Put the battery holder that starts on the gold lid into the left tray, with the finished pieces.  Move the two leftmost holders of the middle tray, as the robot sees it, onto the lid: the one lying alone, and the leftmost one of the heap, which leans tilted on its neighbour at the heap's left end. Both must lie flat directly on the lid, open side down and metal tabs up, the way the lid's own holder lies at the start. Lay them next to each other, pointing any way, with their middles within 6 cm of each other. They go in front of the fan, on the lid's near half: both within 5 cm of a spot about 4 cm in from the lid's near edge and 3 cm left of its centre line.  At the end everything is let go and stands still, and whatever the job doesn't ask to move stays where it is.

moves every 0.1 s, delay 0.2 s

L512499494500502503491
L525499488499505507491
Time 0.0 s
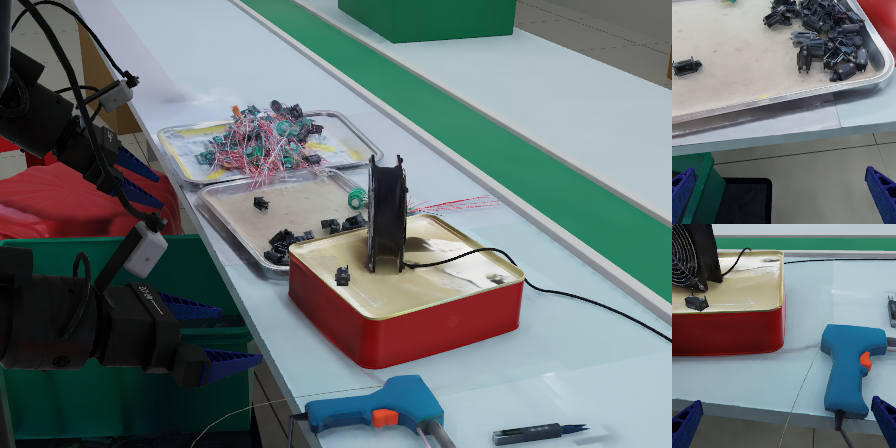C524 R475627467585526546547501412104e367565411 L438628568581557517521500402103e324568540

L545493481499508509480
L555492477499510511484e565556537
L560490472499512511476e582551547
L558492473500512512483
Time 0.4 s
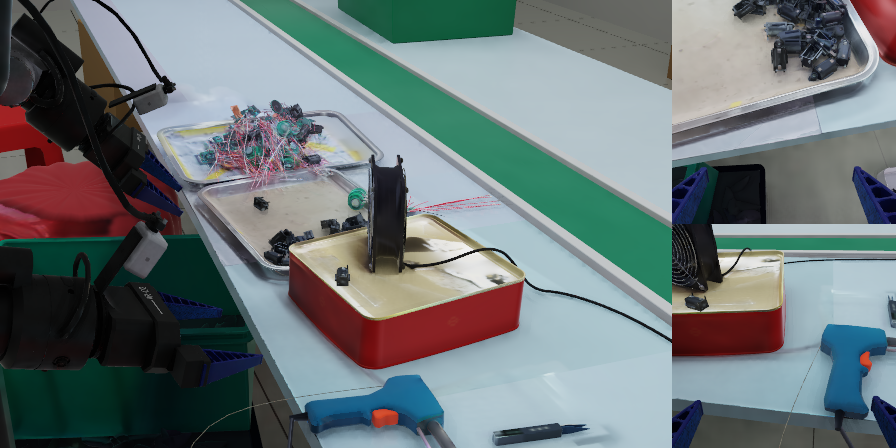C524 R475627467585526546547501412104e367565411 L452628561571570509512500401081e341581545

L555493468499509510480
L551494464499507509488e584509516
L544497459499501505494e567501507
L541497458501496501500
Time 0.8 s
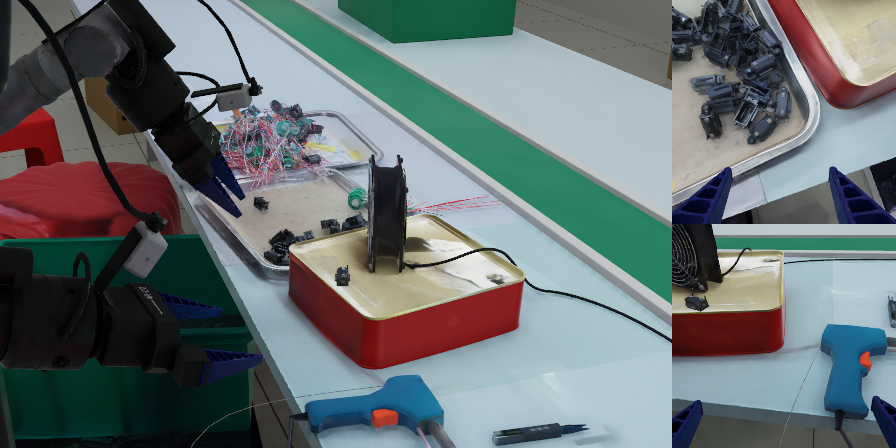C524 R475627467585526546547501412104e367565411 L473627547559581499499499400055e374594553

L536500450500495501500
Re500500500 L520500469e530495495
L519500469500498501500e530492499
Re500500500 L514500482e523494500
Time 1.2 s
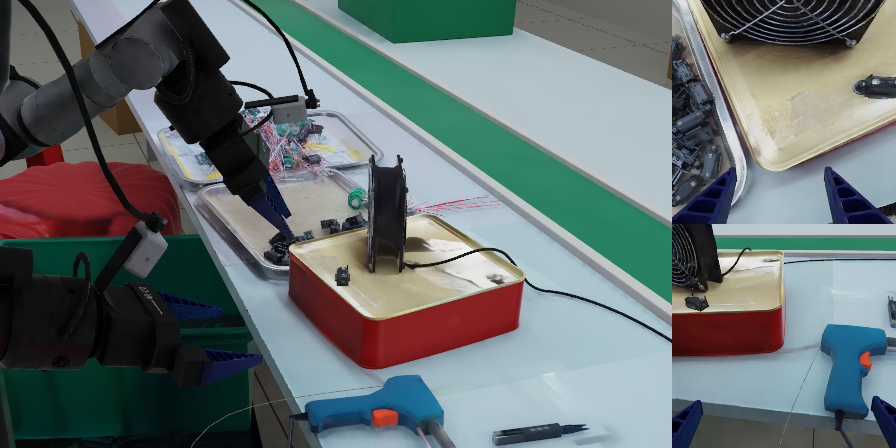C524 R475627467585526546547501412104e367565411 L488626530558582503506499400054e395593549

L516498473500499500500
Re500500500 L509501488e517494501
Re500500500 L504500491e512495511
L510501488501498500500
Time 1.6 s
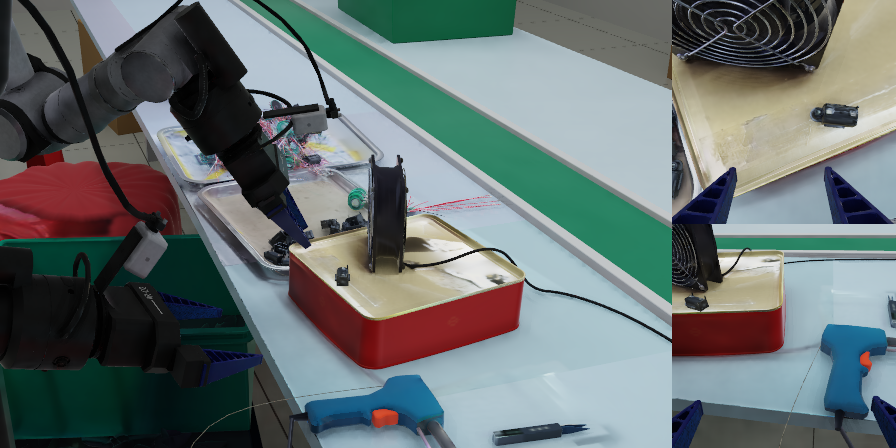C524 R475627467585526546547501412104e367565411 L493626522557582505509499400054e404590548

L514499479501497500500
Re500500500 L508499486e518491502
L506500492e516491507
L505500495
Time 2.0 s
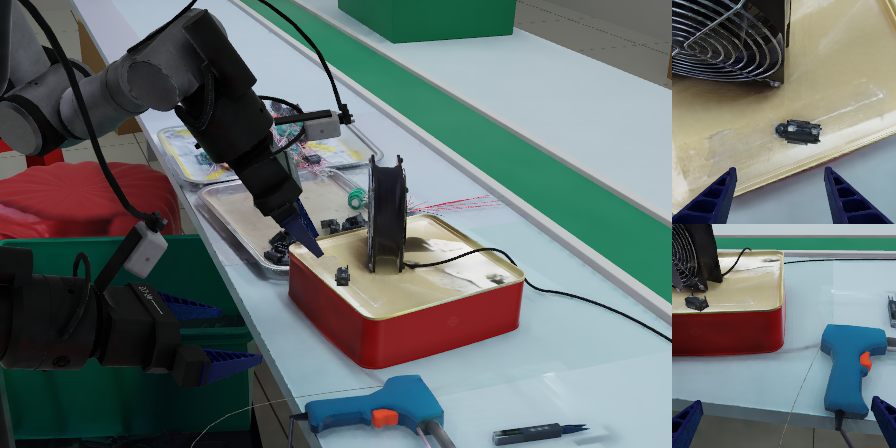C524 R475627467585526546547501412104e367565411 L496626517557582507512500401054e409588548

L503499496
L501500499
hold
hold
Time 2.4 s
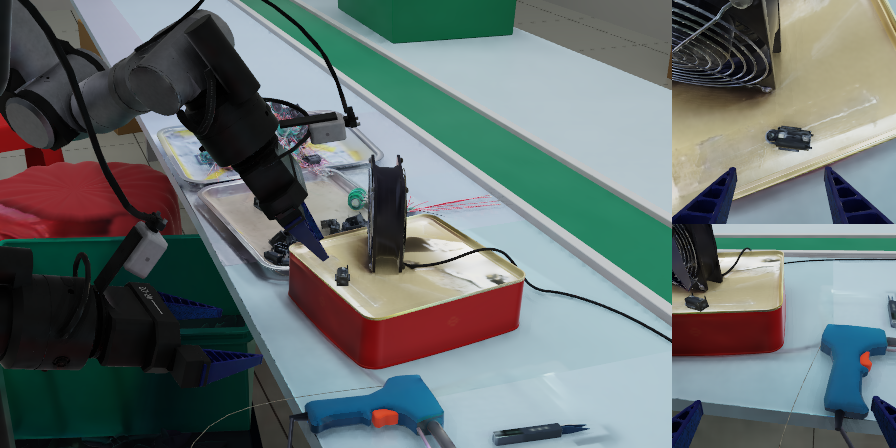C524 R475627467585526546547501412104e367565411 L497626516557582507512501401054e412586549

L505507498499500500492
L508513498499500500492
L508514499
L507511499e513491512
L504506500e515490517
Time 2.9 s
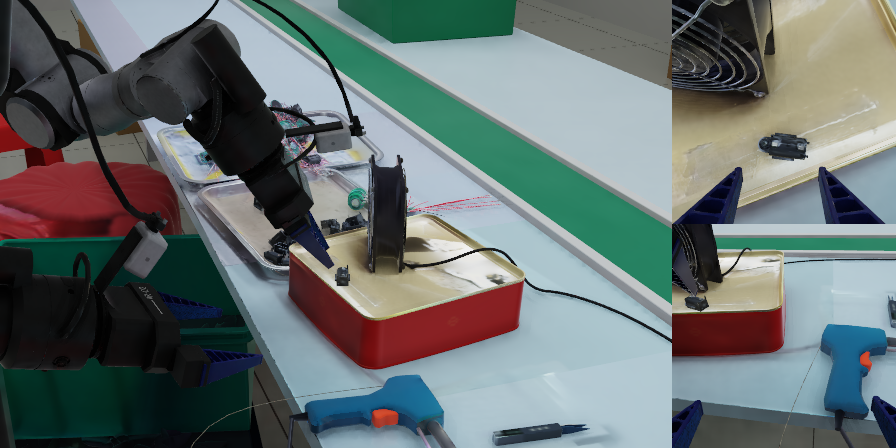C524 R475627467585526546547501412104e367565411 L500630515557582506512500401047e413586550

L504504503
L504505500
L504506501e510492509
L504505500e512490512
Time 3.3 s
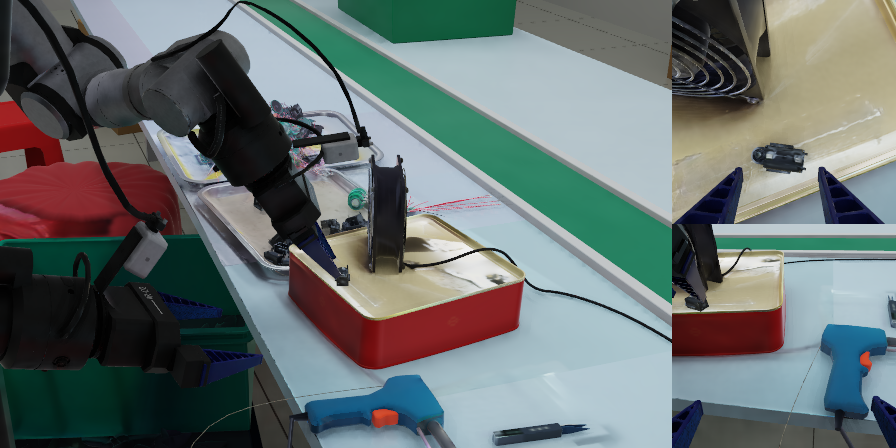C524 R475627467585526546547502412104e367565411 L501633515557582506512499401047e417583554

L505504503
L502503501
L502503501
L503503501e510490509
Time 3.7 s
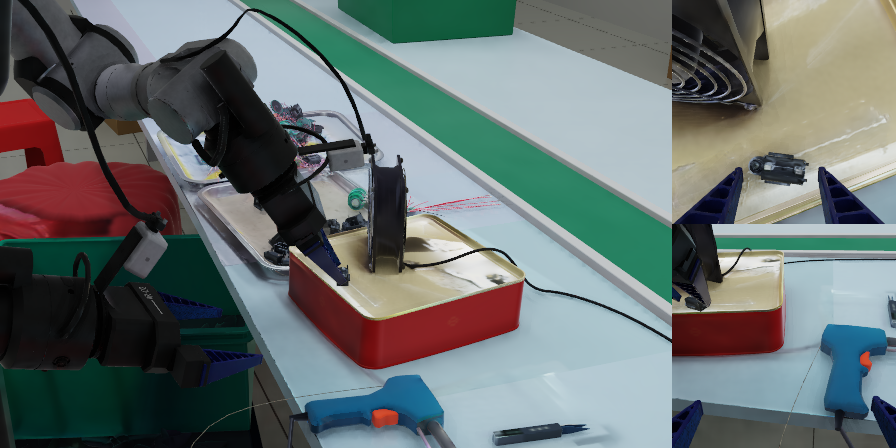C524 R475627467585526546547502412104e367565411 L503634515557582507512500401047e419581556

L501502500500500500460e510490509
L502500502502500500460
L500500500501500500467
L500500501500500500468
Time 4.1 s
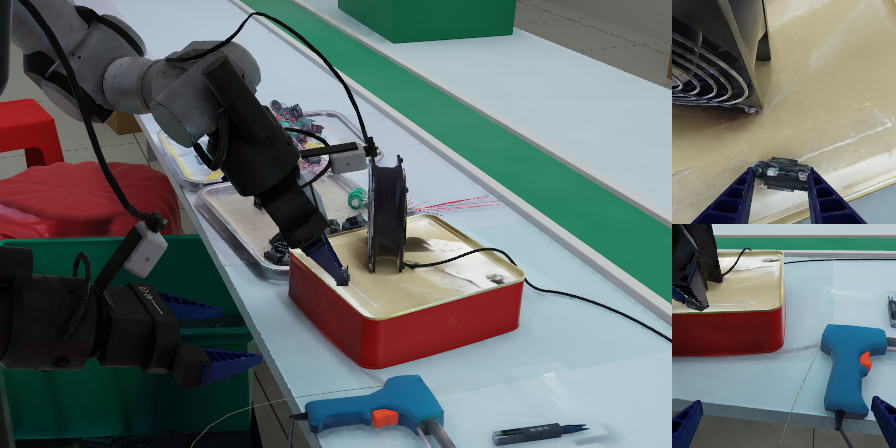C524 R475627467585526546547502412104e367565411 L503635515557582507512500401033e421579558

L500500501500500500468
hold
hold
hold
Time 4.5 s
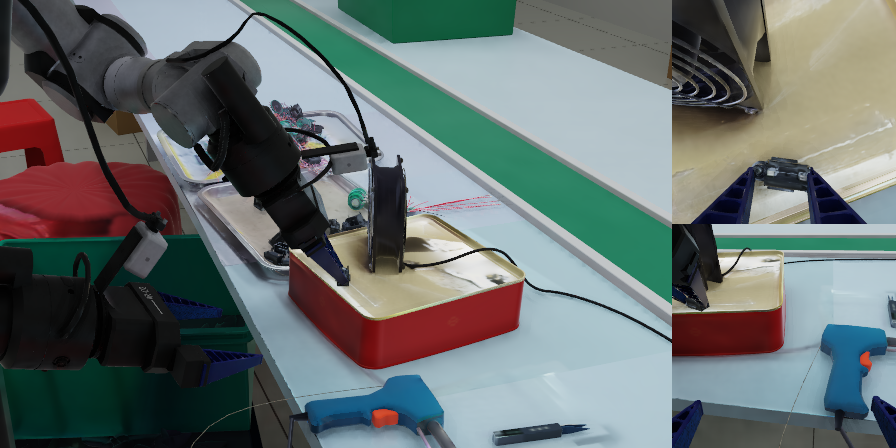C524 R475627467585526546547502412104e367565411 L503634515557582507512500401033e422579559

hold
L496491501
L493481503
L488475512500499500490
L484473520500498500490e499493525
L478484536500496499490e488496536
L476494548500495499490
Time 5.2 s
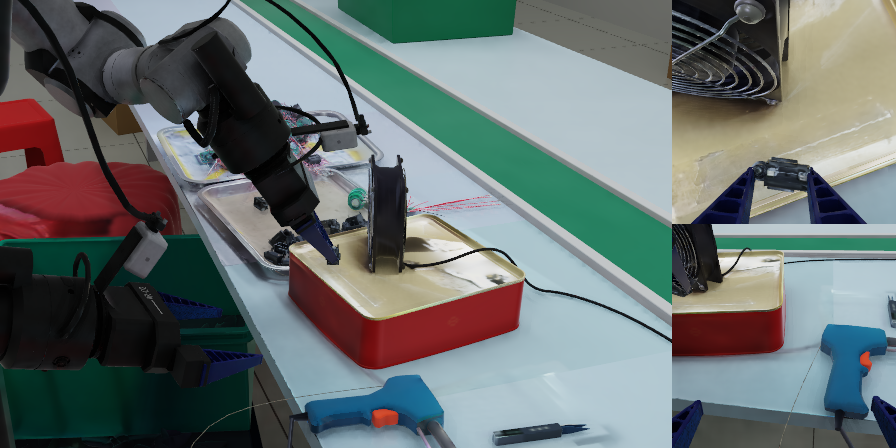C524 R475627467585526546547502412104e367565411 L498627520556583508515500401033e419578565

L472502554500494500490
L473501554500494500490
L473502554500495500490
L474501554499495500490
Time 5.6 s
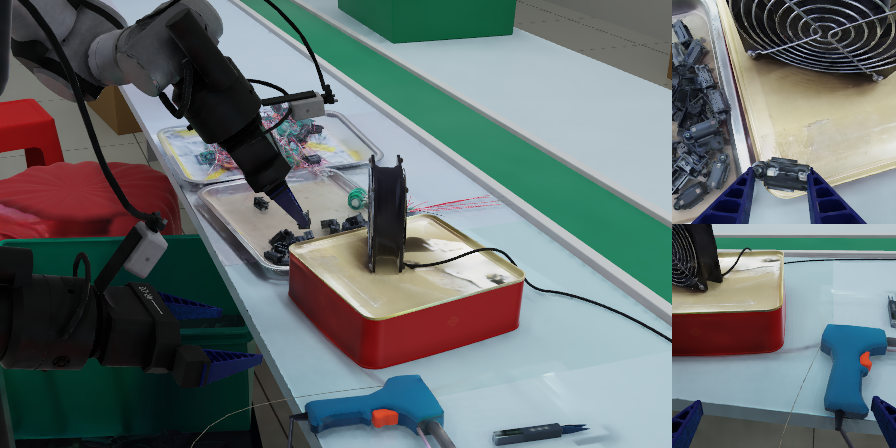C524 R475627467585526546547502412104e367565411 L488625542556582513522501403033e409577581

L473501554499493500490
L473501555500491500490
L473503555500490500490e457491520
L474503555500489500490e457490516
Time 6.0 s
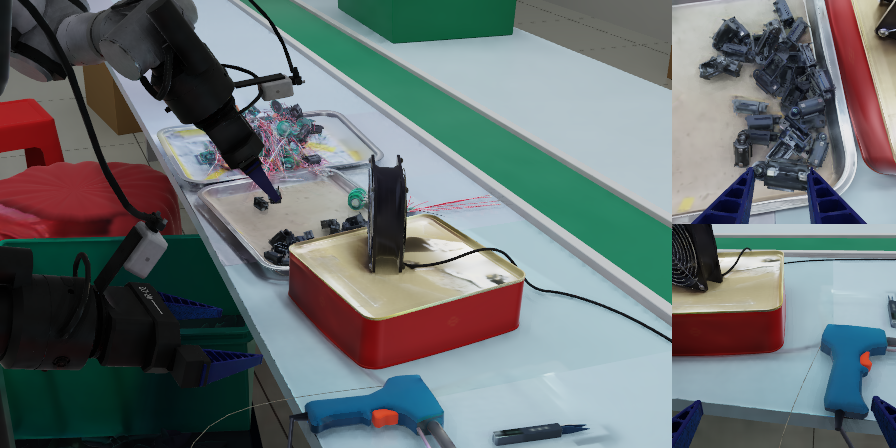C524 R475627467585526546547502412104e367565411 L477626566554582518532500405033e392573594

L473503556500489500490
L473503556500489500490
R506498508503498506494 L473503556500489500490
R511496515505495512494 L473503557500488500490
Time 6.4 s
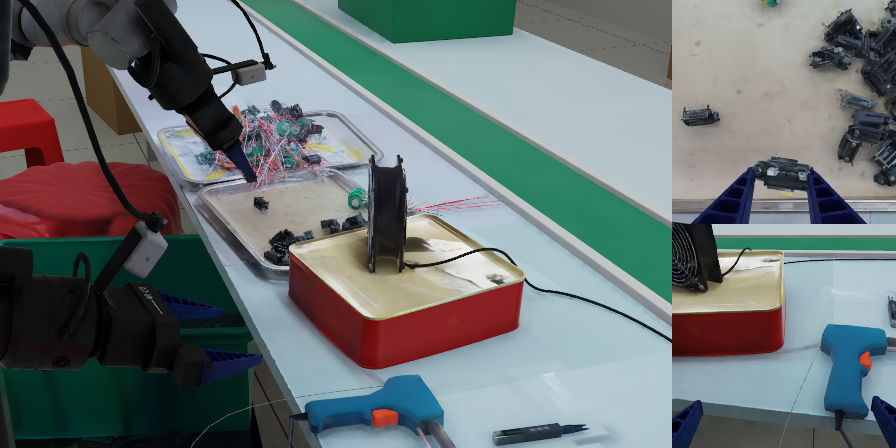C524 R475627467585526546547502412104e370565409 L466627589551582526546500411033e376566602

R519489527508492517487 L472504558501488500490e469483505
R523489534510490523490 L472504558501489500490e471485502
R525484538511488523484 L471504557500488501490
R525483536510488522489 L472503559500488501490
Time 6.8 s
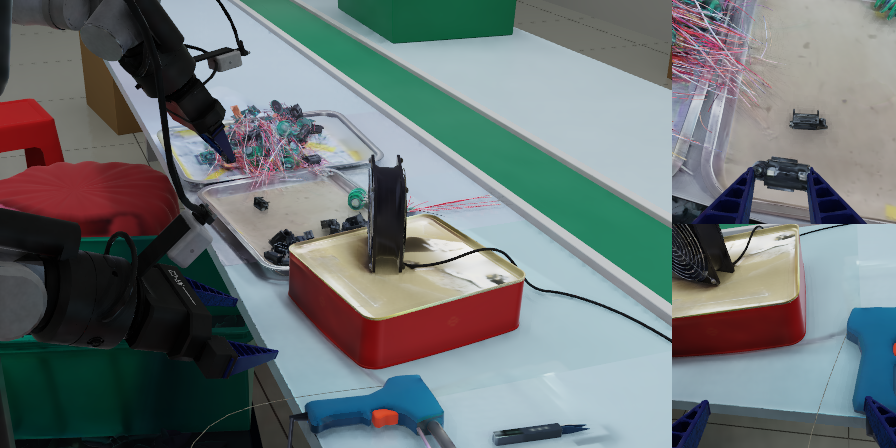C524 R482626478567544560551531420088e390567396 L454629615546582535562500421033e363557605

R521483535510489522484e591494480 L473503558500488500490
R517485535510489522489e588485491 L472503559501488500490
R511485534508491520485 L472505558501489501490
R509484533506492517490 L472506558501489501490
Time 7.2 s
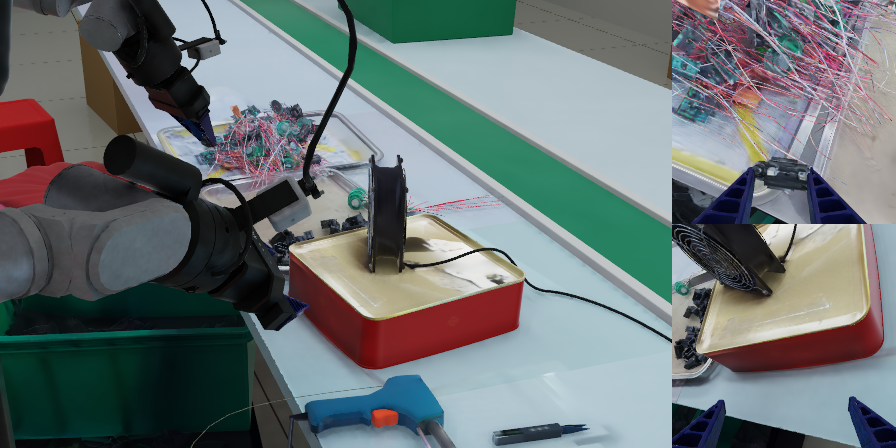C524 R489619493540551576546561435069e423565388 L444630638539582542574499433033e357552606

R501483536507492517486 L477517555501491500490e500508497
R499482535507493516490 L481528551500493500490e507517495
R496482536507493517486 L487530533499495500490
R495481537507492517490 L494525519
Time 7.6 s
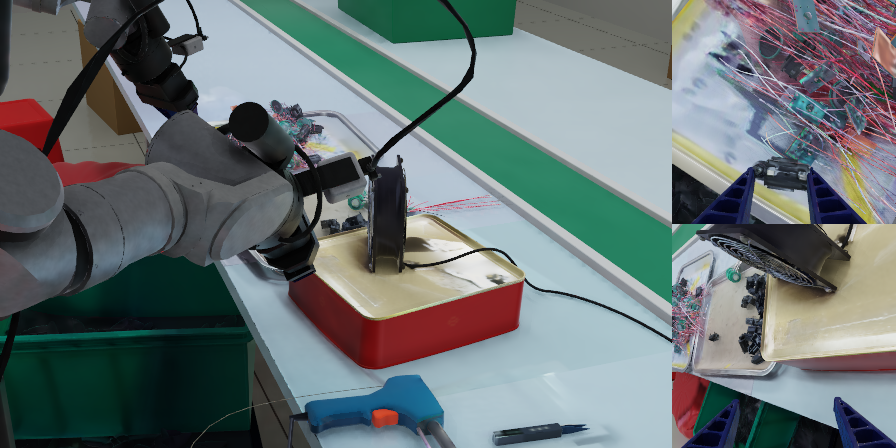C524 R489613506520550584536576446054e443563392 L436637657534582546580500440033e356552606

R496482532506493515489 L498519506
R497485527505495513493 L499512502
R497490519504497509493 L501507501
R498493514503498506500 L501505501
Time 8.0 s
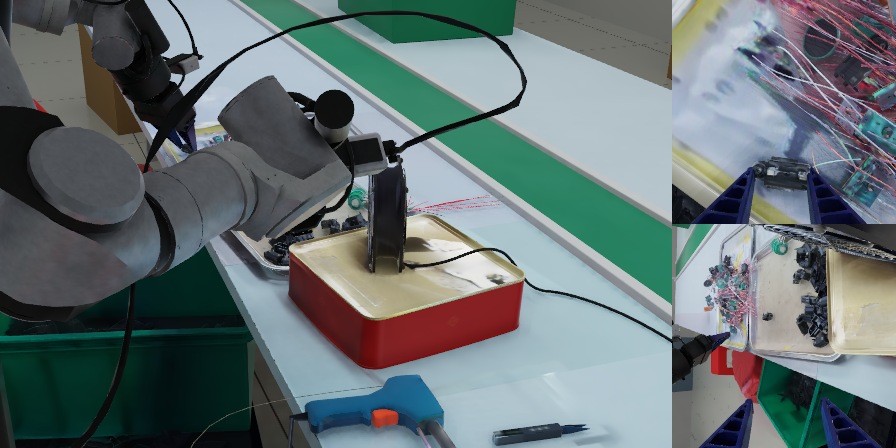C524 R487605520499544590520588457039e453567402 L434645662533582546581500442033e359557605

R499497507501498503500 L501502501501500500519
R500499503 L500500500500500500519
L501500499500500500516
hold
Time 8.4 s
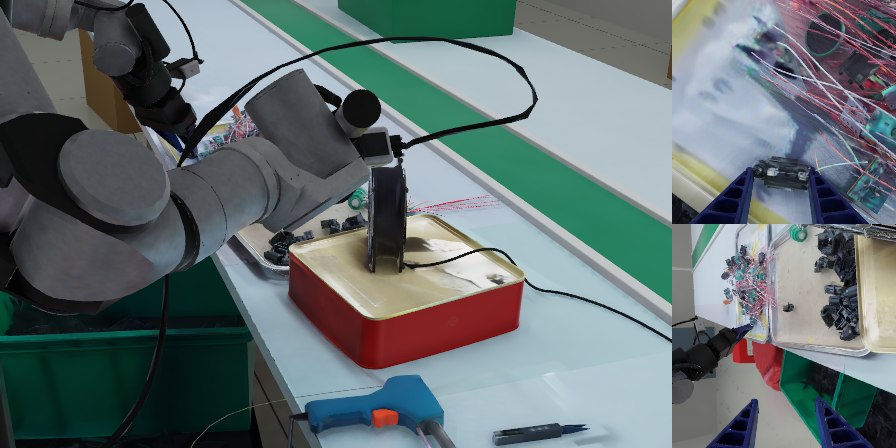C524 R486604522496542591518590459037e455568405 L434646662533582547581500442049e359558604

hold
hold
hold
hold
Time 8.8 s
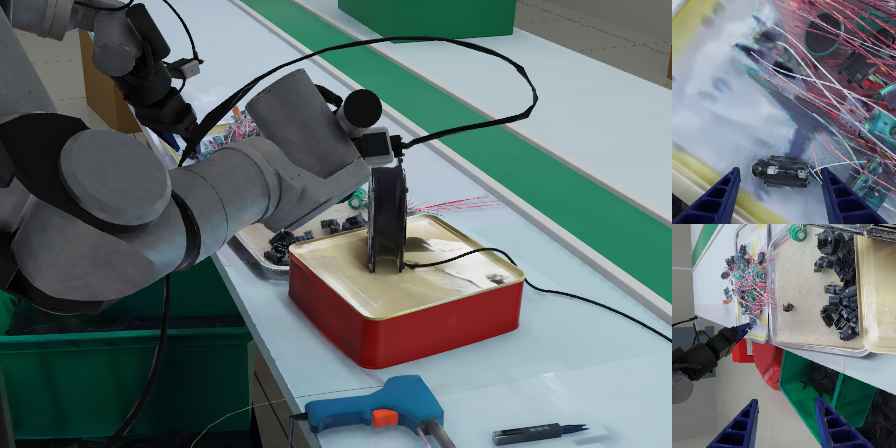C524 R486604523496542591518590459037e455568406 L435646662533582547581500442050e359557605

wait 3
L499487497
L499474493
L505467483499503501500
L510467472497505502500
L520476460496507503500
L526487453496508504500
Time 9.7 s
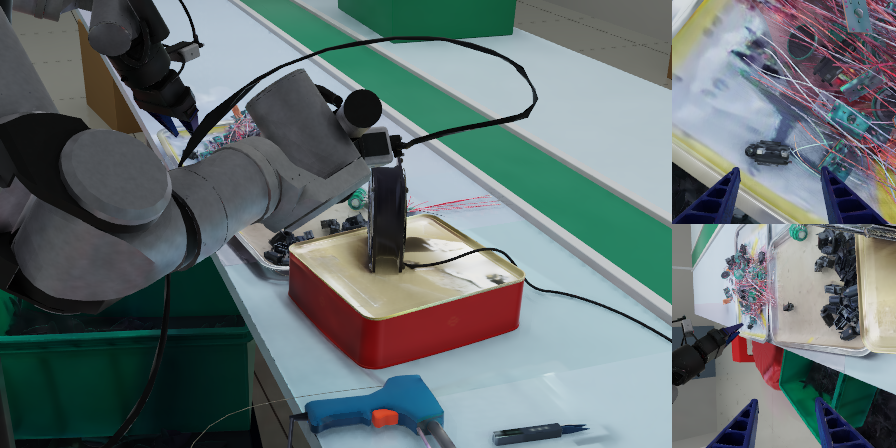C524 R486604523496542591518590459037e455568406 L436634655533583544580500440050e358552607

L531494450496509504500
L532496451496509504500
L532502451495510504500
L533507453495510505500
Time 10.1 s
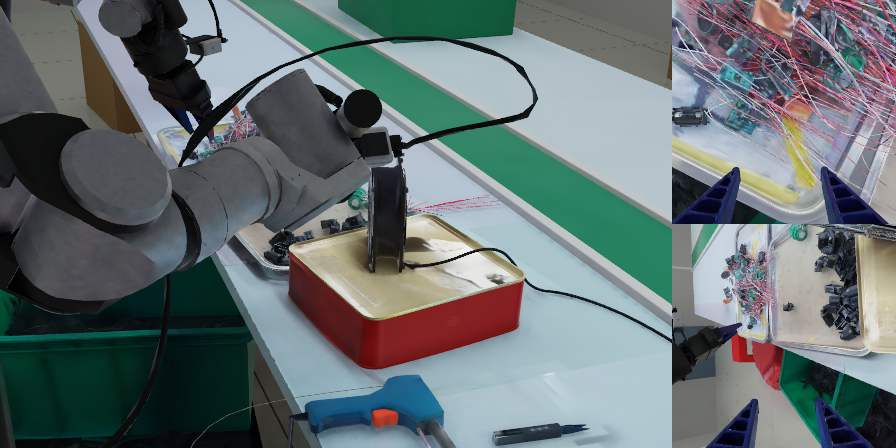C524 R486604523496542591518590459037e455568406 L447631635532588535572502431050e364552608

L533513455494510506500e537526492
L534517457494511505500e539526489
L529518463495509504500
L524516469496507504500
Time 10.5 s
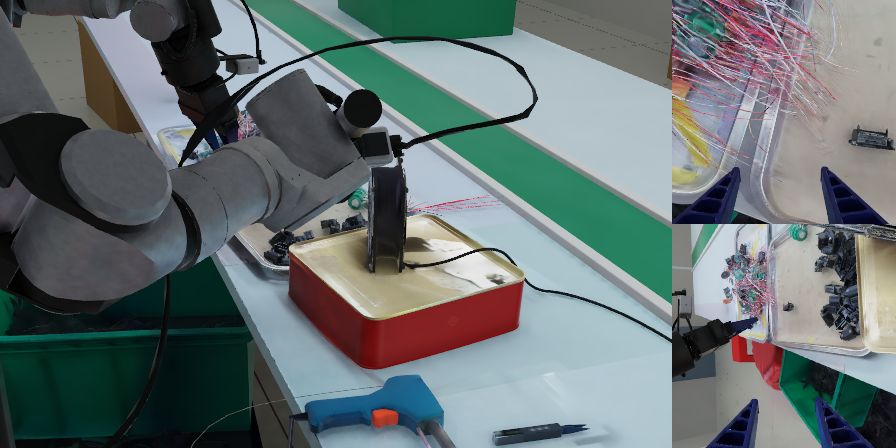C524 R486604523496542591518590459037e455568406 L461636615529593523560501420050e377560606

L517511479497505503500
L512508486498503502500
L505504495
L501501499
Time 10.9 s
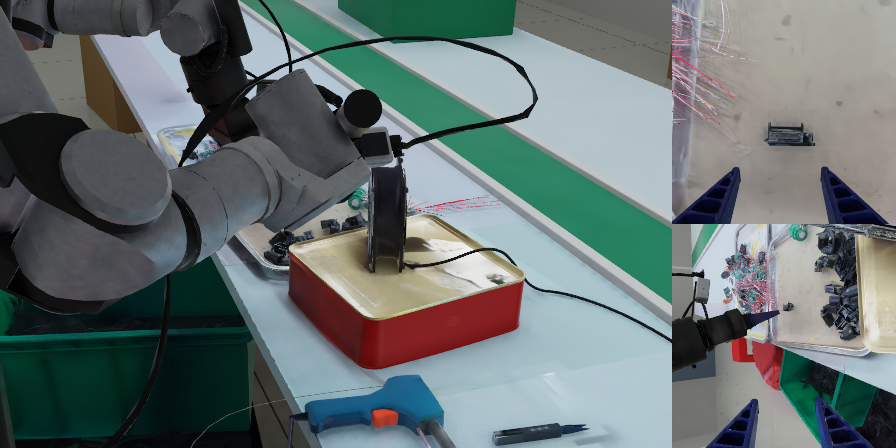C524 R486604523496542591518590459036e455568406 L468641605527595517554499416050e387565602

hold
hold
L501507503500502501500
L502512504
L502513502500501500500
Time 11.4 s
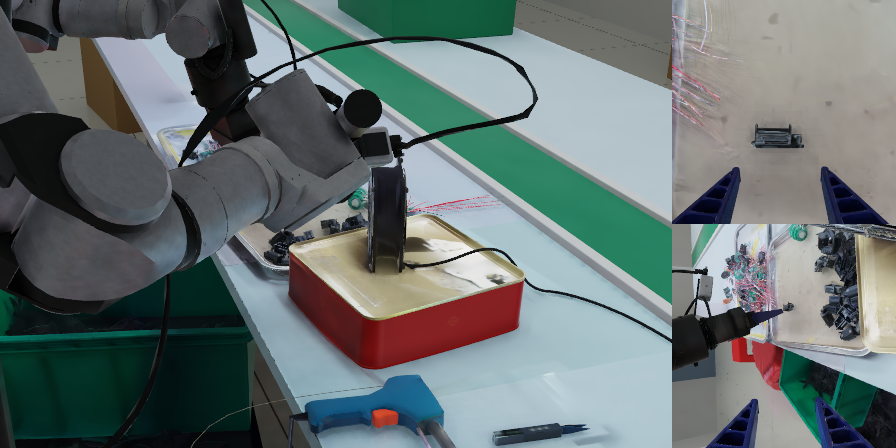C524 R486604523496542591518590459036e455568406 L469642605526595516552500415050e389566601

L502509501
L502507501
L502507501
L502506502
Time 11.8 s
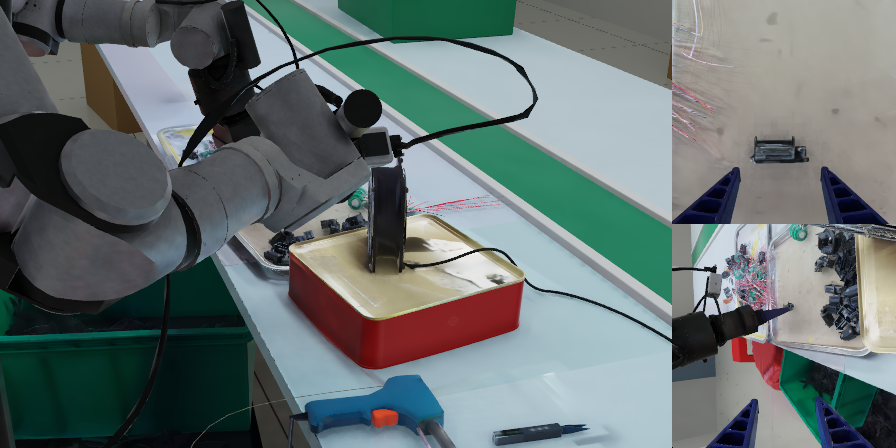C524 R486604523496542591518590459036e455568406 L470646606526595516552500414050e390567600

L501506501
L501504501
L502504501
L502505501
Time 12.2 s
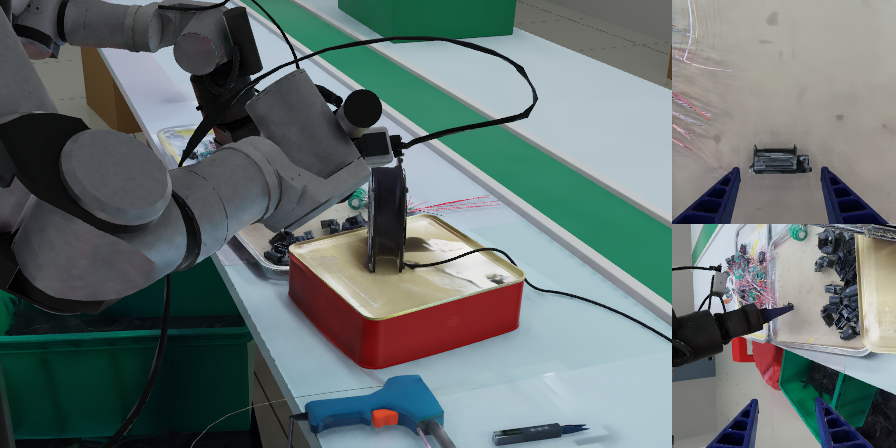C524 R486604523496542591518590459036e455568406 L470648606526595516552500414050e390568600

L501503500500501500460
L500501500500501500460
L501500500500500500463
L500501501500500500468
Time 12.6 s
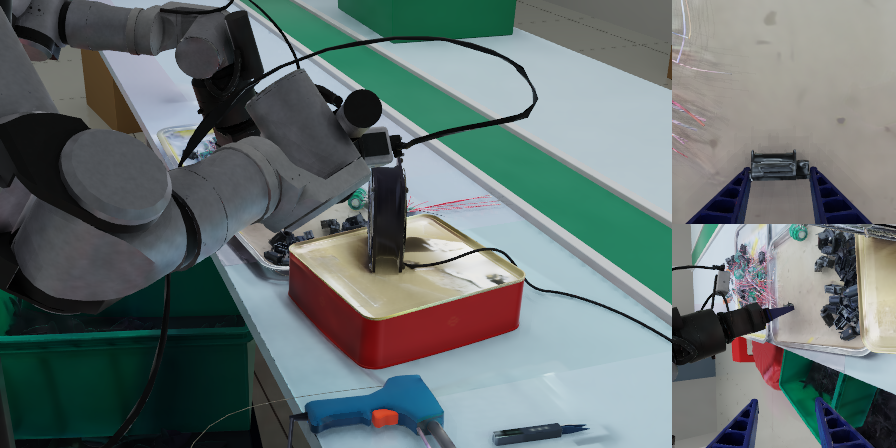C524 R486604523496542591518590459036e455568406 L470649606526595516551500414032e391568599

L500501500500500500468
L500501500500500500468
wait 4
L498493499500501499490
L497485498499502499490
L498476491498505497490
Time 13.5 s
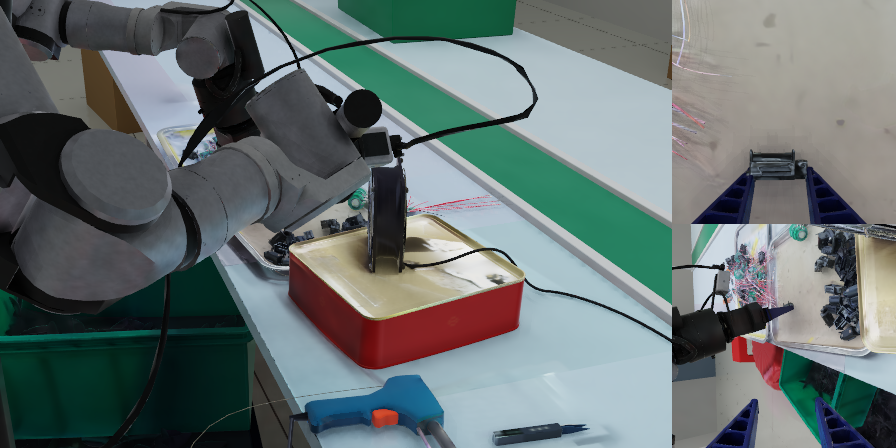C524 R486604523496542591518590459036e455568406 L470647606527595515550500413032e389567601

L500470484498508495490
L505471465497514492490
L512474450495519489490
L513475442494521488490
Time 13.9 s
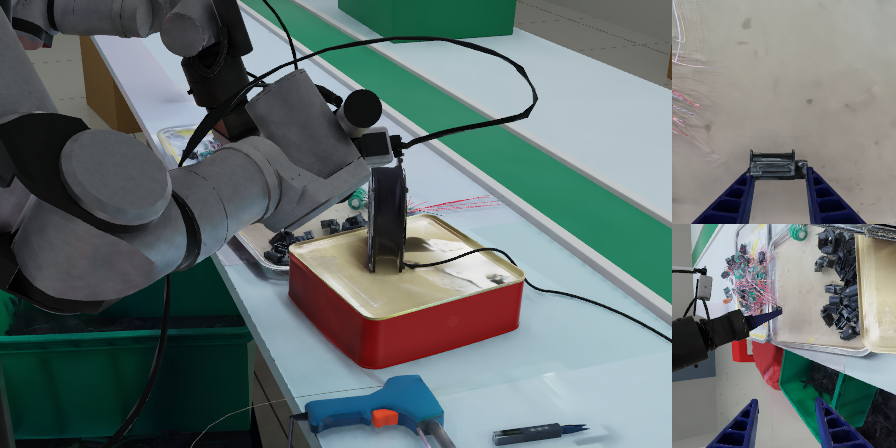C524 R486604523496542591518590459036e455568406 L471638599535593509539494408032e385565603

L513474444495521488490
L513475443495521488490
L514475444494521488490e499507495
L513476443494521489490e503509493
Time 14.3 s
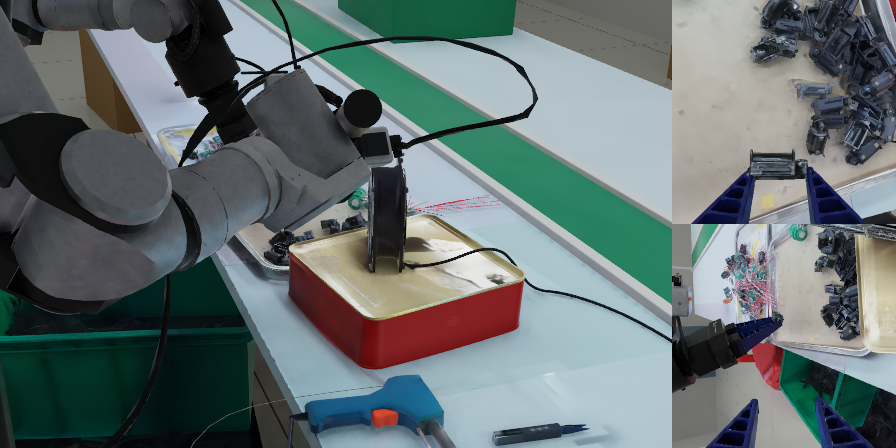C524 R486604523496542591518590459036e455568406 L477627575550586488507482402032e382565603

L513474444494520488490
L514473443494521488490
L514474443494521488490
L513477451495518489490
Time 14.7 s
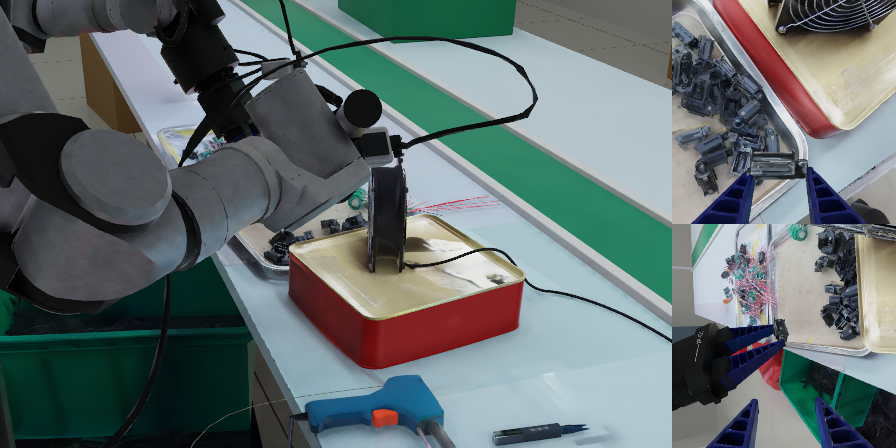C524 R486604523496542591518590459036e455568406 L482617551556574463473474407033e384568601

L510482459496515492490
L507487472497510494490
L505490481498507496490
L502496491499503498490
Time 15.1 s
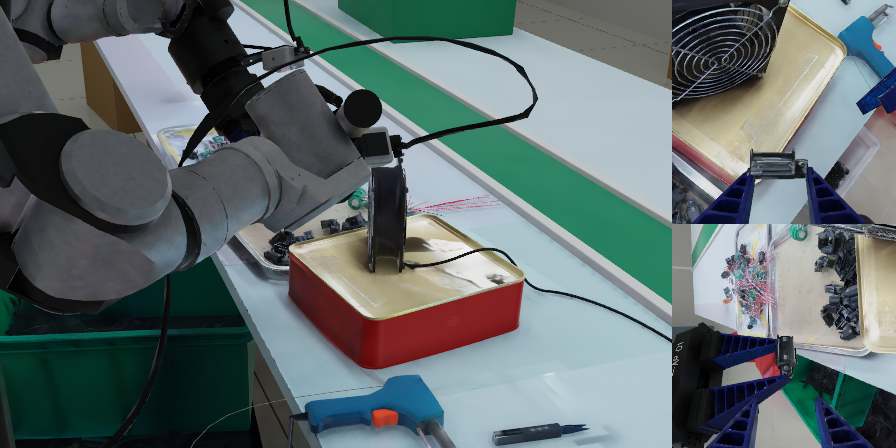C524 R486604523496542591518590459036e455568406 L486609533555564446450474418032e390569599

L502498497
hold
hold
hold
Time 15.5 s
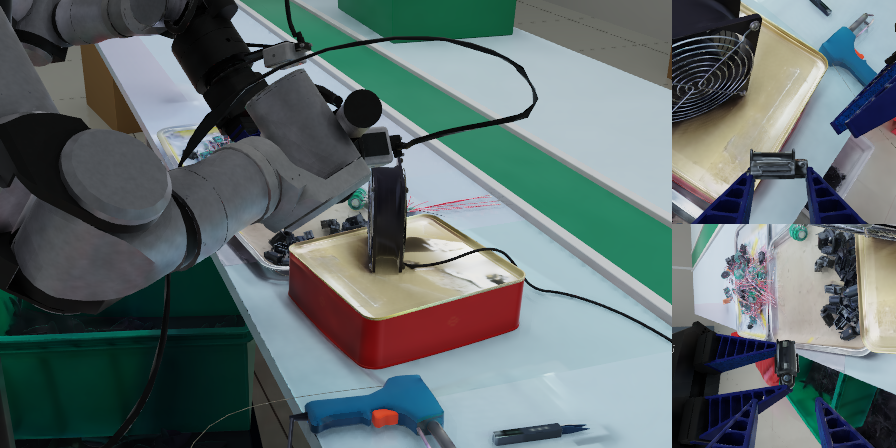C524 R486604523496542591518590459036e455568407 L486609531555563444447474419032e391570598

hold
R501504507
R501507514
R501507515
R501505511
R501504508
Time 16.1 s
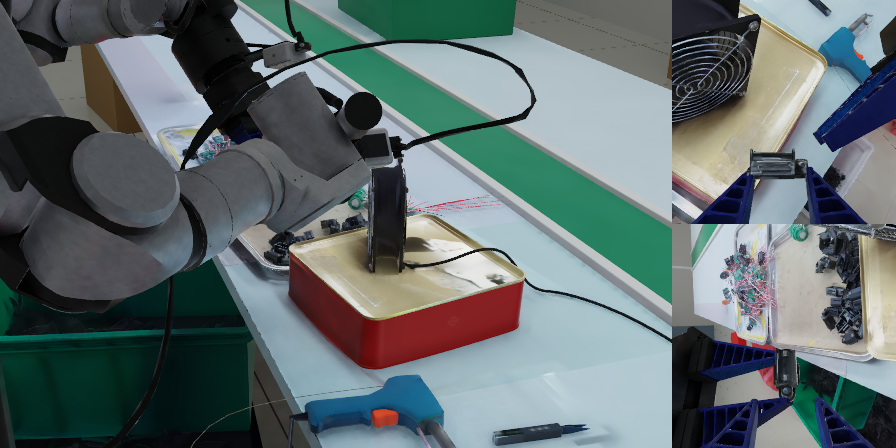C524 R486606527495542591518590460036e456570409 L486608531555562444447474419032e391570598

R501504507
R500504507
R500503506
R500503505
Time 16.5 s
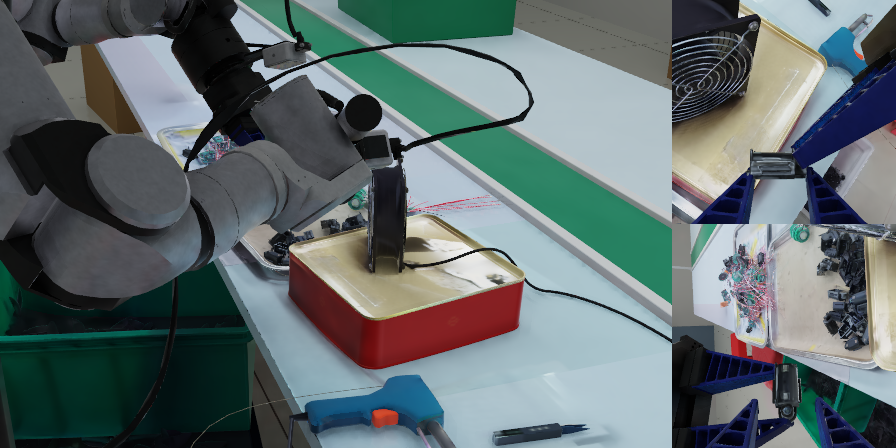C524 R487607530496542591518590459036e457571412 L486608531555562444447474419032e391570598

R501503504
R500502504
R501501503500500499463
R500501501500500500464
